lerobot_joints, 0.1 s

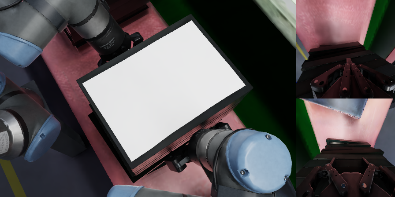R joints -41 -82 -123 -53 100 138, 354 -45 187, -1 26 -96, -100 -3 0, 87. L joints -71 -56 -140 -64 65 -72, 346 188 196, 28 -36 -89, 96 3 29, 0. Camera 219 -84 831, 17 28 -95, 85 -53 0
{"right_j1.pos": -40.6, "right_j2.pos": -81.9, "right_j3.pos": -123.4, "right_j4.pos": -53.1, "right_j5.pos": 100.2, "right_j6.pos": 138.2, "right_grip.pos": 100, "left_j1.pos": -70.8, "left_j2.pos": -56.4, "left_j3.pos": -139.8, "left_j4.pos": -64.3, "left_j5.pos": 64.8, "left_j6.pos": -72.3, "left_grip.pos": 0}

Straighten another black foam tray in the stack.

{"right_j1.pos": -39.2, "right_j2.pos": -80.9, "right_j3.pos": -124.8, "right_j4.pos": -52.1, "right_j5.pos": 100.2, "right_j6.pos": 139.9, "right_grip.pos": 100, "left_j1.pos": -69.6, "left_j2.pos": -54.8, "left_j3.pos": -140.5, "left_j4.pos": -66.3, "left_j5.pos": 64.1, "left_j6.pos": -70.1, "left_grip.pos": 0}
